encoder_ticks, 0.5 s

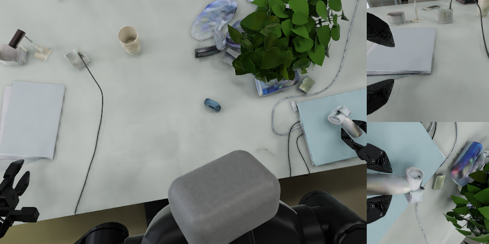R joints 64 -41 -36 -88 -13 -26 22, 214 -589 80, 78 7 -62, 45 -76 47, 40. L joints 36 50 41 -60 -60 -59 2, 277 617 68, 74 -19 -64, -62 16 -77, 60. Camera 156 48 1130, 17 -3 -98, -18 -98 0
2782,1578,1642,1052,1899,1748,2303,40,2462,2617,2516,1367,1365,1381,2068,60

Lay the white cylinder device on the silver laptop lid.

2732,1566,1679,1131,1907,1710,2309,0,2462,2617,2516,1367,1365,1381,2068,60
